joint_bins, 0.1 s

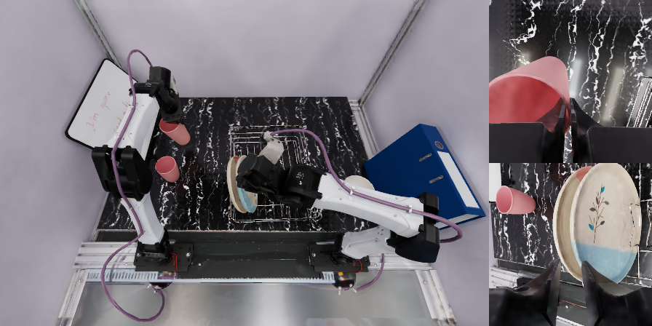R joints 68 80 76 -44 29 69, 187 24 245, 68 37 -64, 0 -87 -50, 26. L joints -4 112 109 -56 0 -16, 464 271 189, 52 -3 -85, 18 -97 14, 4. Camera -120 11 854, 51 1 -86, 0 -100 -1

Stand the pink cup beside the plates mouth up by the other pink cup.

128 128 127 129 129 127 75 128 128 120 135 124 130 0
